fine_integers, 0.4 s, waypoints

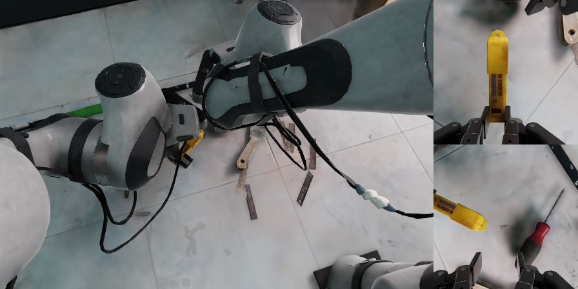R 475 -105 108, 6 25 -97, 88 -47 -7, 49. L 410 36 93, 1 -7 -100, -81 -59 3, 23. Camera 148 -5 755, 38 -10 -92, -28 -96 -1
47499,-10475,10840,-25308,-14993,-2654,4923,41036,3563,9341,27483,-13939,677,2273

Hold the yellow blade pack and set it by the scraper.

51640,-12145,7827,-29588,-9850,-402,4984,38674,3278,7786,30653,-7090,1113,1251
